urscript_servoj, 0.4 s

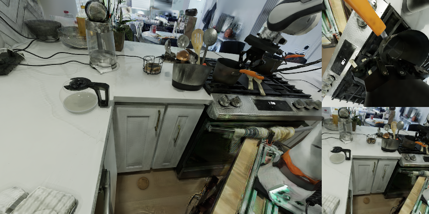R joints -7 -16 -34 -133 -7 125 58, 369 -327 130, 10 -2 -99, 99 -9 10, 27. Camera 262 558 379, 45 -64 -63, -73 -66 15
servoj([-0.1270, -0.2747, -0.5928, -2.3294, -0.1155, 2.1765, 1.0054])
rq_move(177)

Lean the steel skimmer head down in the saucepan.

servoj([-0.1275, -0.2761, -0.5917, -2.3359, -0.1174, 2.1692, 1.0072])
rq_move(174)
